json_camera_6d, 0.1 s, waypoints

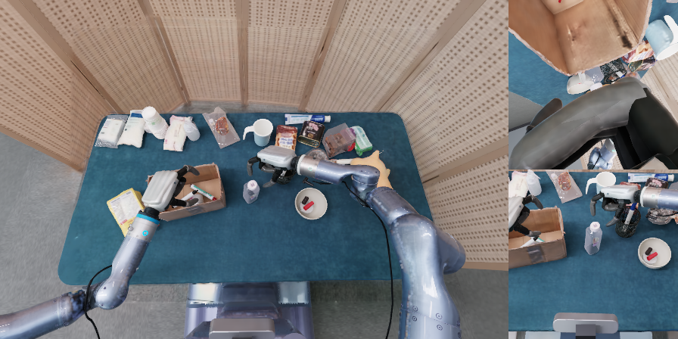R 14 31 714, -55 76 35, -75 -63 19, 50, tips -15 92 123, -31 135 144, -34 76 91, -46 74 79, -60 76 58. L -175 52 659, 76 5 65, 4 -100 3, 67, tips 5 84 128, 19 146 140, 25 79 87, 42 76 78, 55 78 64. Camera 866, 1 -36 -93
{"right": {"position": [0.014, 0.031, 0.714], "rotation": [-0.366, 0.154, -0.918, -0.753, -0.629, 0.195], "gripper": 0.050, "thumb": [-0.015, 0.092, 0.123], "index": [-0.031, 0.135, 0.144], "middle": [-0.034, 0.076, 0.091], "ring": [-0.046, 0.074, 0.079], "little": [-0.060, 0.076, 0.058]}, "left": {"position": [-0.175, 0.052, 0.659], "rotation": [-0.652, -0.003, 0.758, 0.041, -0.999, 0.032], "gripper": 0.067, "thumb": [0.005, 0.084, 0.128], "index": [0.019, 0.146, 0.140], "middle": [0.025, 0.079, 0.087], "ring": [0.042, 0.076, 0.078], "little": [0.055, 0.078, 0.064]}}

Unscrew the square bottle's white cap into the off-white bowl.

{"right": {"position": [0.009, 0.033, 0.716], "rotation": [-0.362, 0.148, -0.920, -0.755, -0.625, 0.196], "gripper": 0.056, "thumb": [-0.015, 0.093, 0.122], "index": [-0.031, 0.134, 0.144], "middle": [-0.034, 0.076, 0.091], "ring": [-0.046, 0.074, 0.079], "little": [-0.060, 0.076, 0.058]}, "left": {"position": [-0.164, 0.064, 0.655], "rotation": [-0.624, -0.044, 0.780, 0.065, -0.998, -0.004], "gripper": 0.074, "thumb": [0.005, 0.085, 0.127], "index": [0.019, 0.145, 0.140], "middle": [0.025, 0.079, 0.087], "ring": [0.042, 0.076, 0.078], "little": [0.055, 0.078, 0.064]}}
